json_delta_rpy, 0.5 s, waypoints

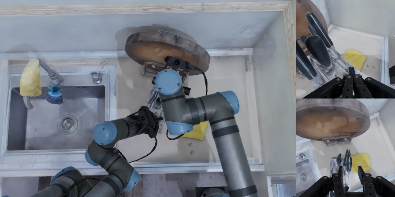R 453 -55 370, 23 -13 -96, -35 -94 4, 41. L 353 -7 241, 27 -67 -70, -93 -38 1, 0. Camera 109 41 1594, 24 0 -97, -2 -100 0

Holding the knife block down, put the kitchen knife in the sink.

{"right": {"position": {"x": 13.6, "y": -7.3, "z": -56.0}, "rotation": {"roll": 0.0, "pitch": 0.2, "yaw": 0.0}}, "left": {"position": {"x": -0.7, "y": 0.9, "z": -2.0}, "rotation": {"roll": 0.3, "pitch": 0.3, "yaw": 0.0}}}
